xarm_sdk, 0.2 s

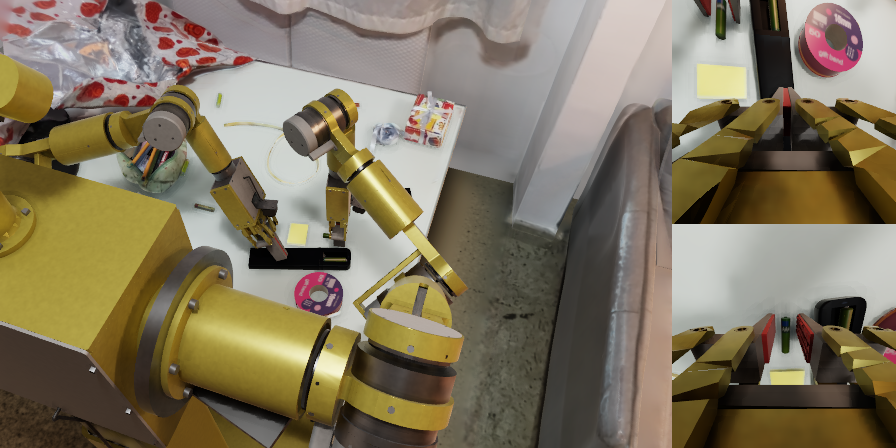R 448 -197 17, 0 0 -100, -98 -18 0, 24. L 358 -100 34, -12 -48 -87, -95 -18 24, 0. Camera -210 -411 1032, 55 19 -82, 32 -95 0
right.set_servo_cartesian([447.9, -196.7, 16.5, 180.0, -0.2, -79.5])
right.set_gripper_position(242)
left.set_servo_cartesian([358.4, -99.8, 34.4, 164.8, -25.6, -72.4])
left.set_gripper_position(0)

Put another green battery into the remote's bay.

right.set_servo_cartesian([448.2, -196.9, 16.3, 180.0, -0.1, -78.9])
right.set_gripper_position(95)
left.set_servo_cartesian([357.7, -98.4, 32.5, 164.9, -25.0, -72.5])
